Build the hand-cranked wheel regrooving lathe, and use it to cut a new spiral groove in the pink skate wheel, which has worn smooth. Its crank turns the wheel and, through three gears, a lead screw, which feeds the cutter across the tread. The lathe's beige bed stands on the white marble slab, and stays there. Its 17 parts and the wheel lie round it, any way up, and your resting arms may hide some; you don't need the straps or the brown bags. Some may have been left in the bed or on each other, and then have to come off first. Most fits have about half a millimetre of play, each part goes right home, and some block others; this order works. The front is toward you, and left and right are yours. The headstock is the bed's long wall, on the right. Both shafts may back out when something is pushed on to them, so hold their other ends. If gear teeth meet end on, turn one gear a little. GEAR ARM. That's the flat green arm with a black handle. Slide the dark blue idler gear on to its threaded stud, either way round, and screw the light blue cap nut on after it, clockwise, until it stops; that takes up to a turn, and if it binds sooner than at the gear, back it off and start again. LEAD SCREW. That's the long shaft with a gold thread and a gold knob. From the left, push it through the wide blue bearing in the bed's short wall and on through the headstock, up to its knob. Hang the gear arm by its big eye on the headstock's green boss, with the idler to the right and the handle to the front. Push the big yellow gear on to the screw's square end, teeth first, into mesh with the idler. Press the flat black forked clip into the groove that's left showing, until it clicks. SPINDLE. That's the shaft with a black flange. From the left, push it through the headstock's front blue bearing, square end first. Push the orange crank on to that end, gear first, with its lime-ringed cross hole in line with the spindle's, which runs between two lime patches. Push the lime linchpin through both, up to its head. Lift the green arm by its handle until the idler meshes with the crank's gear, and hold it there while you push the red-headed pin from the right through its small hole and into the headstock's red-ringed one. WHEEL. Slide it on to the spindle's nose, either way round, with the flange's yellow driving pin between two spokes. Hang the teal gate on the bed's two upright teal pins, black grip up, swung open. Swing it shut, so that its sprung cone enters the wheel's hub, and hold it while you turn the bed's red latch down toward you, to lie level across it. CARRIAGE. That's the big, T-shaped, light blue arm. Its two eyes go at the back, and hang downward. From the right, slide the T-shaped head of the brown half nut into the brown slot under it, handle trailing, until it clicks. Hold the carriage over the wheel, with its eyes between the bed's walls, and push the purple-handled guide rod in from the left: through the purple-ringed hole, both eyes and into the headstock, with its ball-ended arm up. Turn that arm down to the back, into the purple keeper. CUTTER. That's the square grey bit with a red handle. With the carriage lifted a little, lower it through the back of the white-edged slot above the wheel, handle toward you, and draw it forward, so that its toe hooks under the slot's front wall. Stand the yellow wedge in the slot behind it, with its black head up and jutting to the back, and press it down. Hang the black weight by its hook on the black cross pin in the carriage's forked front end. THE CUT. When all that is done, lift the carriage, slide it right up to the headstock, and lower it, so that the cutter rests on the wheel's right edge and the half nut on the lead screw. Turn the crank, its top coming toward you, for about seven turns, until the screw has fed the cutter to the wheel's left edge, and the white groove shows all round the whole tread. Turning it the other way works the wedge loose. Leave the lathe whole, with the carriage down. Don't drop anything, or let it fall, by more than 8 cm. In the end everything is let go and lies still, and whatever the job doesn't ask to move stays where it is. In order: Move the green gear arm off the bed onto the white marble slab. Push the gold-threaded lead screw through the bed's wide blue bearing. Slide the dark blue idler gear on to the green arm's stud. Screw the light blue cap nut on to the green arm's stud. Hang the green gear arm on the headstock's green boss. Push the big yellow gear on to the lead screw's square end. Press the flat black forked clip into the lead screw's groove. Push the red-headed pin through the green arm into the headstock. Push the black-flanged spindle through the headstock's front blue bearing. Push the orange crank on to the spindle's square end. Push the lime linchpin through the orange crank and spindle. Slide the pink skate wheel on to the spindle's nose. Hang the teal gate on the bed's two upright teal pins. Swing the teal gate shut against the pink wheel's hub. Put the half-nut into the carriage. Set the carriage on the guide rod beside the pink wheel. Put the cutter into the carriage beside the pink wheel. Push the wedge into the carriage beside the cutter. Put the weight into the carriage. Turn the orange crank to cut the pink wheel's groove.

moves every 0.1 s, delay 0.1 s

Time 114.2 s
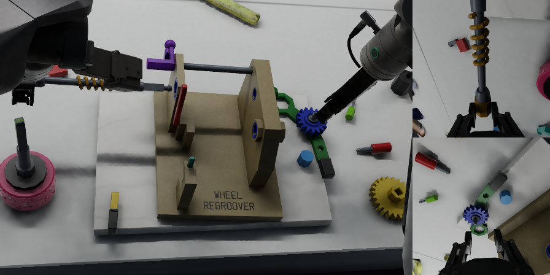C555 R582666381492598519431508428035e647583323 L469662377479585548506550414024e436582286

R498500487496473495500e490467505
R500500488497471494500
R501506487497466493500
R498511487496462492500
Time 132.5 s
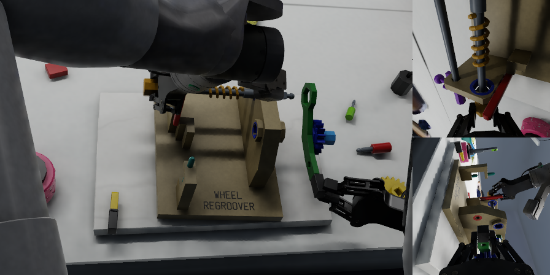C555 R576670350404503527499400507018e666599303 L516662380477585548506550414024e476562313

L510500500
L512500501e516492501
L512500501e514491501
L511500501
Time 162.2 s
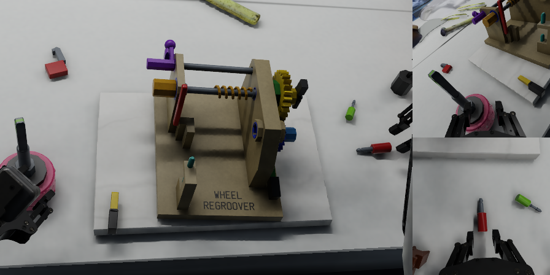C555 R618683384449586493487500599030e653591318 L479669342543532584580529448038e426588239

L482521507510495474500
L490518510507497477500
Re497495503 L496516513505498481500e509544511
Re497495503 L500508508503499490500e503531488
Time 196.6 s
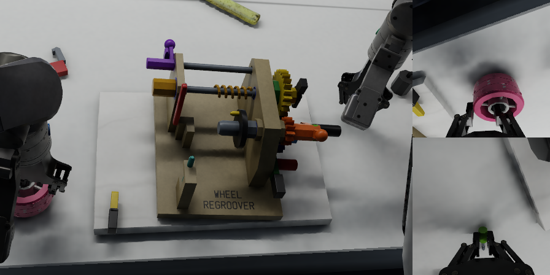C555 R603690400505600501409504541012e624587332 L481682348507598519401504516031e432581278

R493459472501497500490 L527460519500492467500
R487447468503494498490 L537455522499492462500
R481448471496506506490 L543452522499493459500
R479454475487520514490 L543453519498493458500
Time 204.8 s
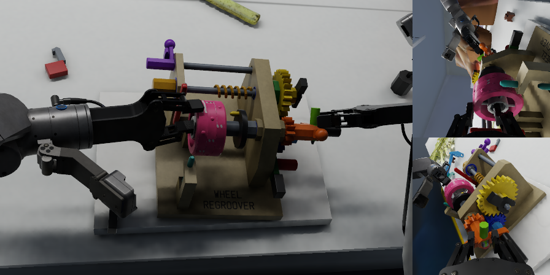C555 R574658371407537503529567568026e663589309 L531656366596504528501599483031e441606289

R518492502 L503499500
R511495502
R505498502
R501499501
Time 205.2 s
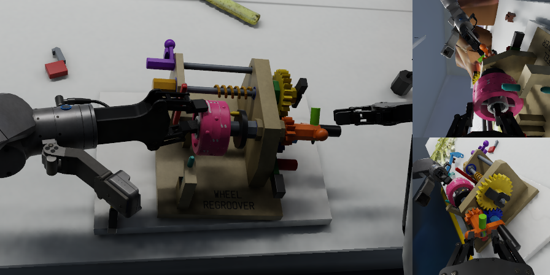C555 R579656372407537504529567568026e665588307 L532656366596504528501599483031e442606289

R501498501
R501498501
hold
hold
hold
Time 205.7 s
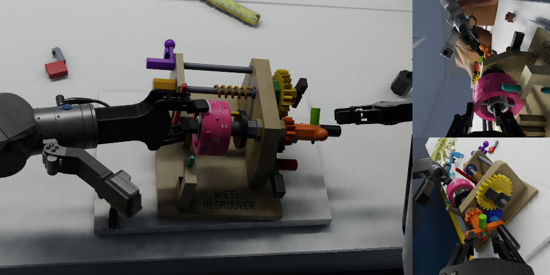C555 R579656372407537504529567568026e665588307 L533656366596504528501599483031e442606289

hold
L507500500
L513500501
L513500500
L509500500
L504500500
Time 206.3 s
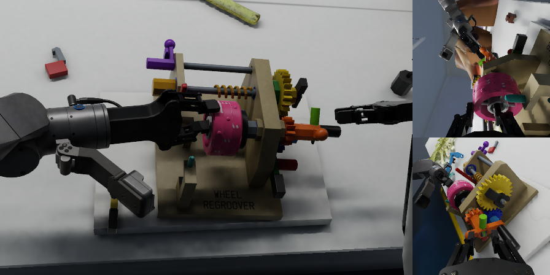C555 R579656372407537504529567569026e666588307 L537656366596504527501599484031e443606290

hold
hold
hold
L500501499500501499514
L500501499500501499507
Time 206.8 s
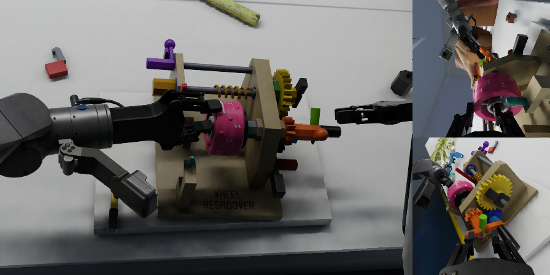C555 R579656372407537504529567569026e666588307 L537656366596504527501599484033e443606290

hold
L498503500
L498502500
L499502500
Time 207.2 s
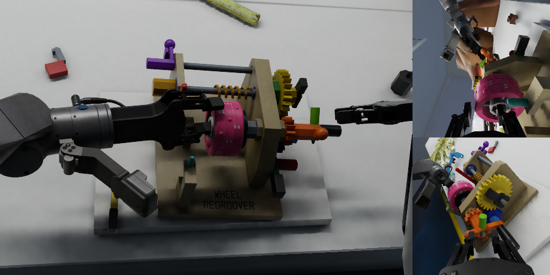C555 R579656372407537504529567569026e666588307 L537656366596503527502599484039e443607291

L497501499
L494501499
L492501500
L491501500
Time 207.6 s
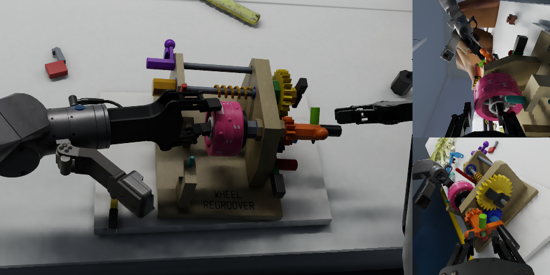C555 R579656372407537504529567569026e666588307 L536656366596503526502599484039e443607290

L494501500
L497501500
hold
hold
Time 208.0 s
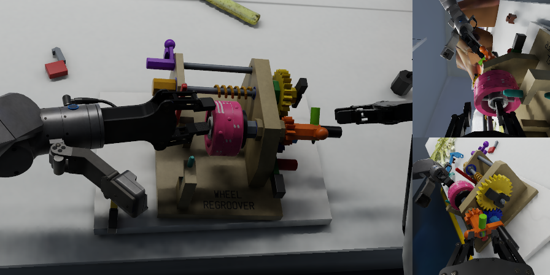C555 R579656372407537504529567569026e666588307 L535656366596503527502599484039e442606289

L486498498500500503500
L473497496500500506500
L456494490501501514500
L448494482502502520500
L438494478502502520500
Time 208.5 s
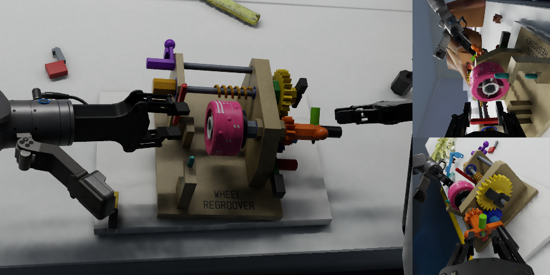C555 R579656372407537504529567569026e666588307 L522656362595517525487598483039e436600283

L436498475502502518500
L434504475501501516500
L434505475501501515500
L435507475501501515500
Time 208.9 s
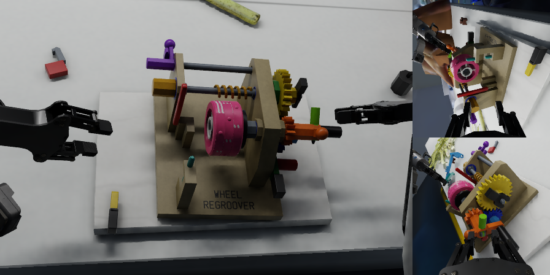C555 R579656372407537504529567569026e666588307 L496658351589541522461591486039e428591268

L434508476502501515500
L434510476502501514500
L435512477502501514500
L435515477502501516500
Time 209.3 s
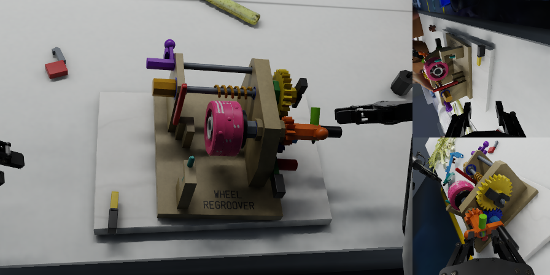C555 R579656372407537504529567569026e666588307 L470663340578559520442581489039e425588256

L436517477502501516500
L439521478502501518500
L443526479502501519500
L461526486502501518500
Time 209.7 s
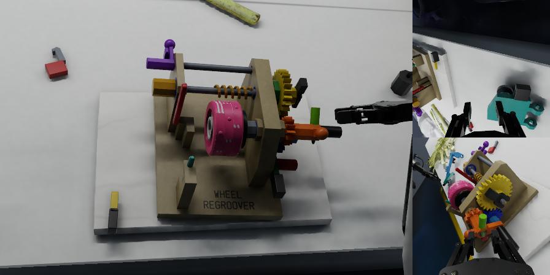C555 R579656372407537504529567569026e666588307 L445672330562576519423564493039e425587249

L477527491501501516500
L494515496501502508500
L500505498
hold
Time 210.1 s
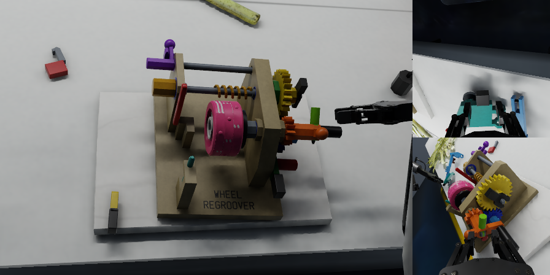C555 R579656372407537504529567569026e666588307 L436681327547586520413549496039e425586246

hold
L504507501
L509514503499499500500
L510517503
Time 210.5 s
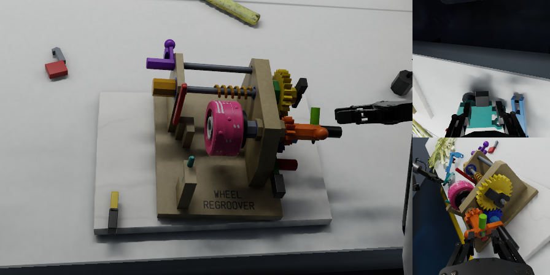C555 R579656372407537504529567569026e666588307 L437682327547586520413549495039e425587246

L509515503
L504509501500500500462
L501503500500500500462
L500500500500500500474
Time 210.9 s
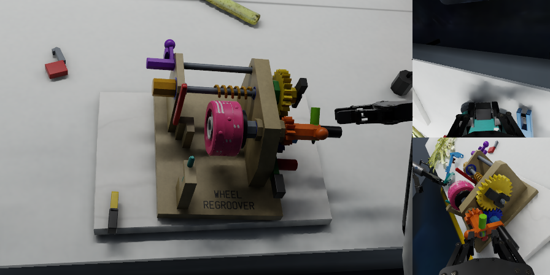C555 R579656372407537504529567569026e666588307 L439687328547586520413549495024e425587249

L500500500500500500479
L500500500500500500479
L500500500500500500479
L510487503
L520475505500502501490
L537465515
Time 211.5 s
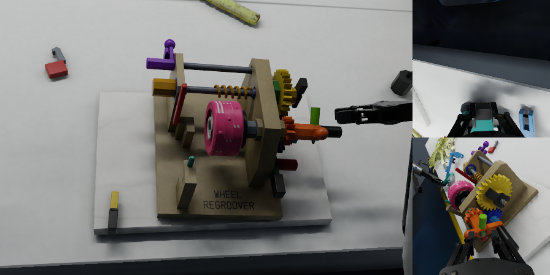C555 R579656372407537504529567569026e666588307 L442685328547587518413548494022e425587248

L547464521
L545471520493494491490
L536478517486486484490
L528484516484485485490
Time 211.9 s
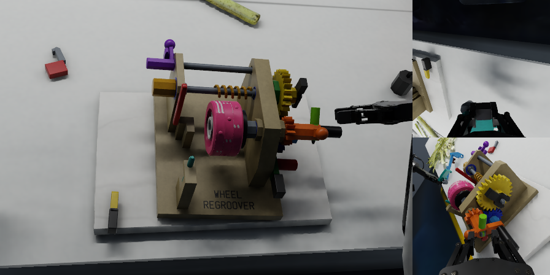C555 R579656372407537504529567569026e666588307 L459673334553583515418555485022e425586250

L527486514485486486490
L531486514484486486490
L533485514483485485490
L542483518481482483490
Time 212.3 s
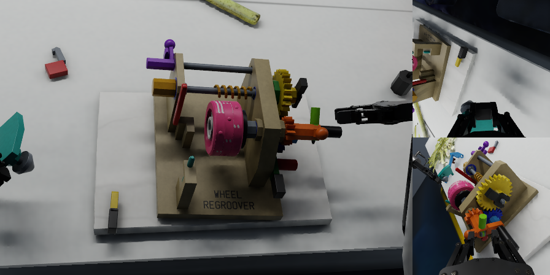C555 R579656372407537504529567569026e666588307 L472666339569572510439565454022e426585260

L547482520479480481490
L553482520476479478490
L557482521475478476490
L557484519475477476490e504510512
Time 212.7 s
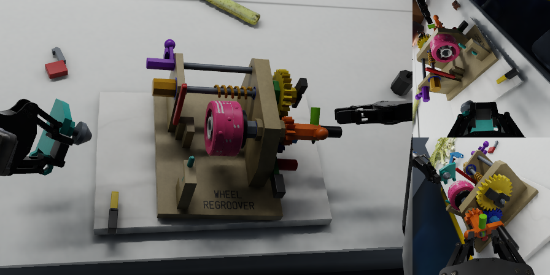C555 R579656372407537504529567569026e666588307 L492658349584552515479557420022e428584269

L556486517474477476490e502514506
L551487514475477475490
L547488512476477475490
L535491506480481479490
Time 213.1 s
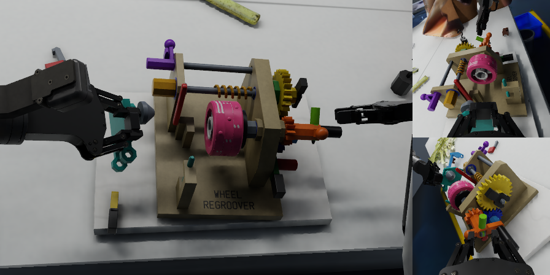C555 R579656372407537504529567569026e666588307 L513651357590528532526523406022e429588272

L526492502485486483490
L513495501493493491490
L505498499498499497490
L501498501
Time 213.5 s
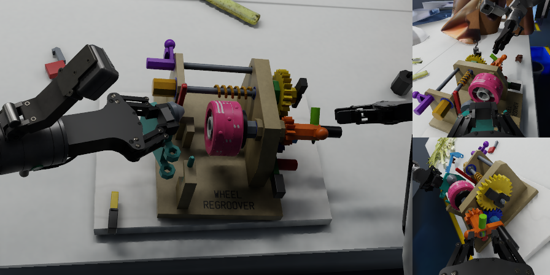C555 R579656372407537504529567569026e666588307 L521649358588518543544500410022e429590272

L501498501
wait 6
L503500500
L506500501
L508500500
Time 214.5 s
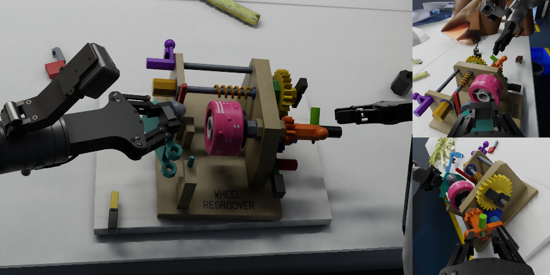C555 R579656372407537504529567569026e666588307 L522649359588517543544500410022e430590273

L508501499
L508501499
L508501499
L508501499
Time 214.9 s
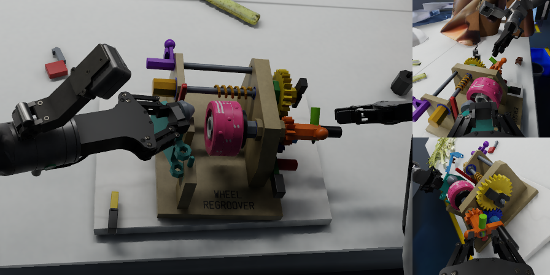C555 R579656372407537504529567569026e666588307 L525649359588517544544500410022e430591274

L508501499
L506502499
L505502499
L503504499
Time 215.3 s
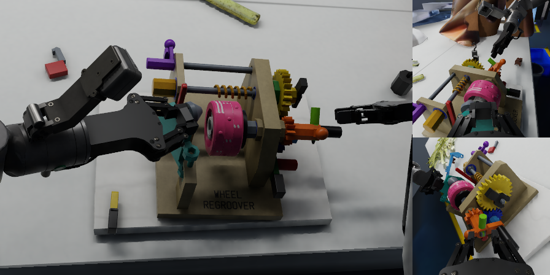C555 R579656372407537504529567569026e666588307 L527649359588517543544500410022e431591275

L501505499
L500508499
L499510500
L500507499
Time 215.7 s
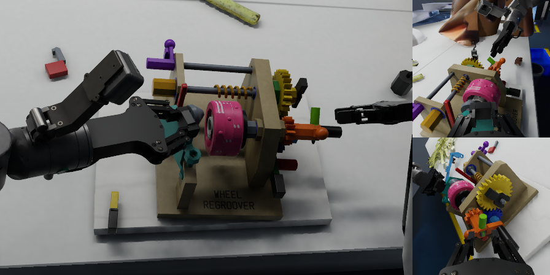C555 R579656372407537504529567569026e666588307 L528651359589517543544500410022e431592276

L499504499
L499502500
L500501500
L500506499
L500510499
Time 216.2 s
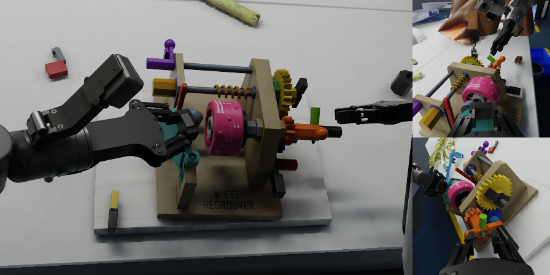C555 R579656372407537504529567569026e666588307 L528652359589517543544500410022e431592277

L499508500
L499504500
hold
hold
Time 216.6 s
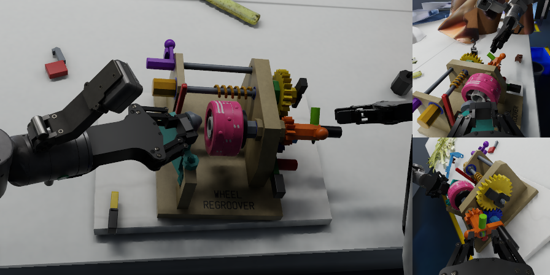C555 R579656372407537504529567569026e666587307 L528654359589517543544500410022e432593278

R498486498504496499500 L500500500500500500516
R495471497508491498500 L500500500500500500516
R482454496513485498511 L500500500500500500514
R471446495516482498511
R454449492519479498507 L493498497
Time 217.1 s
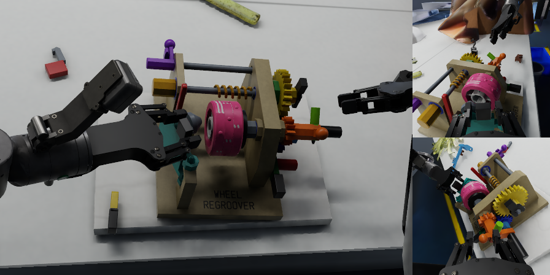C555 R575644370409540495520556580033e665583308 L528654359589517543544500410036e432593277

R445457490520477497500 L487497494
R437473486520476497500e469495530 L483496493
R435485486520476497500e463499531 L484496492
R438506485518477498500 L484485499500501500464
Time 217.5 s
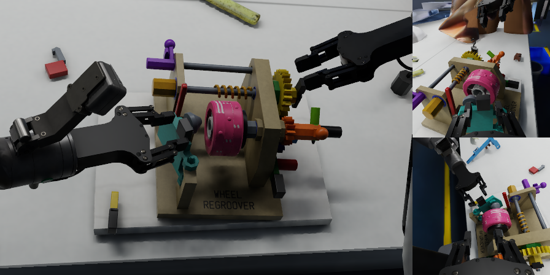C555 R554631366415549479494531595037e655578317 L523653357589517543544499410037e430592274

R442520485518477497500 L483475505500502500464
R455537487516480496500 L486475529501502501476
R464545489514482497500 L489483548501501502495
R479543494510487497500 L496498559501502502500
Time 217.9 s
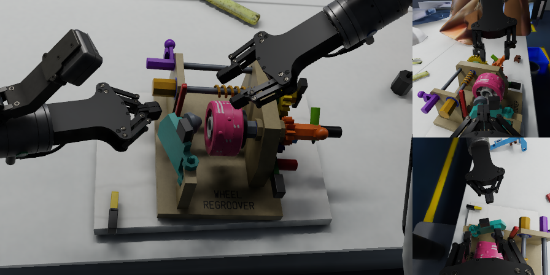C555 R533639361426559468465507594037e638580328 L517646362590518540541499409000e430590274

R486535496507491498500 L498511561501502502500e527521547
R494519499503497499500 L499524544500502502500e525526536
R498508498 L497529526499501501500
L497520511
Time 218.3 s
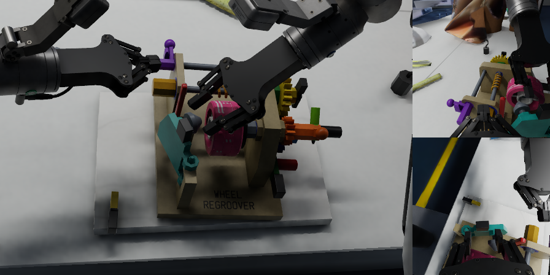C555 R528650360431564466456500590037e630583331 L516651382591520537538501408000e439596289

L499507504
hold
hold
hold
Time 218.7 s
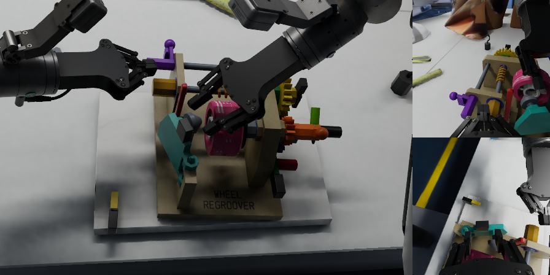C555 R528651360431564466456500590037e630583331 L516655384591521537538500407000e441598292

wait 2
R495506498
R489512495
R487514493
R489512494
R494507497499500499463
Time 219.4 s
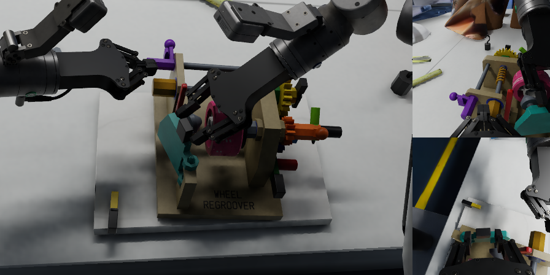C555 R524655358431564466456500590037e628585332 L516654384591520537538500407000e441598292

R498502499499500499463
R500500501500500500475
R500500500500499500478
R500499500500499500478
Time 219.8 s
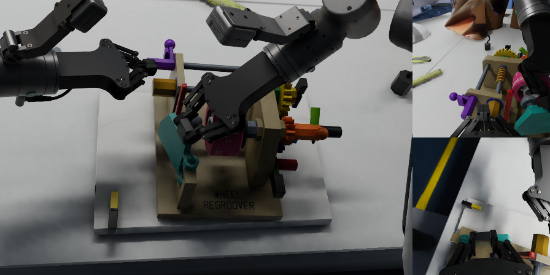C555 R523656357431564466456501590022e627586332 L516654384591520537538500407000e441598292

R500499500500500500478
hold
hold
hold
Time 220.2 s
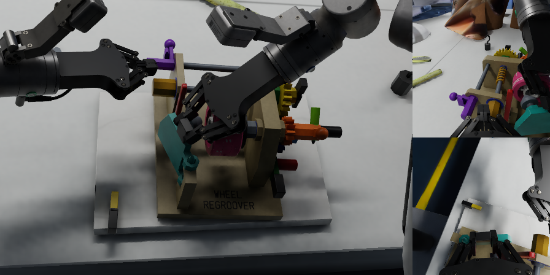C555 R523656357431564466456501590022e628586331 L516654384591520537538500407000e441598291

hold
R503500502501513500490 L511500496
R506500503501526500490 L522499492
R508500502501528500490 L525500489
R507500501500526500490 L521499492
R505500500500515500490 L511500495
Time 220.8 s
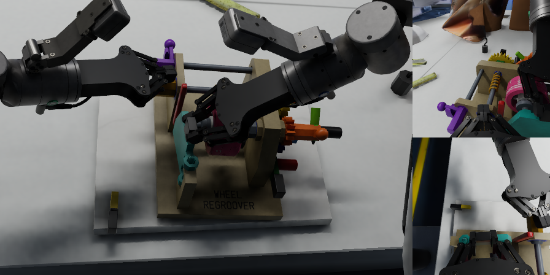C555 R525656358424564490488501599022e640585327 L524654381590520538538500408000e441598291

R502500499500504500490 L504500498
Re502505499
Re502505499
hold
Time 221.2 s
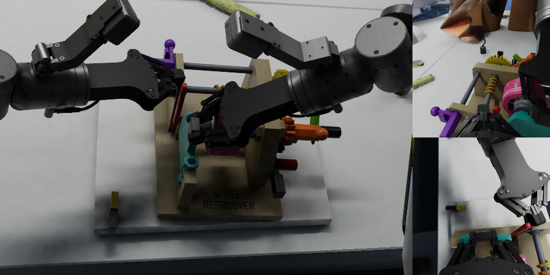C555 R526656358424565496496501600022e644586325 L526654380591520537538500408000e441598291

hold
hold
L500501494
L500501487500500501500
L500501479
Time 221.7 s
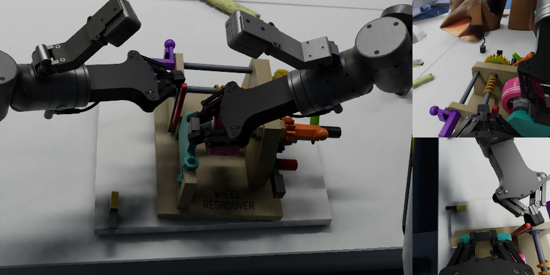C555 R526656358424564496496501600022e644587325 L526655379590521537538500408000e440597290

L502501476
L503505474
L503508474
L502512474
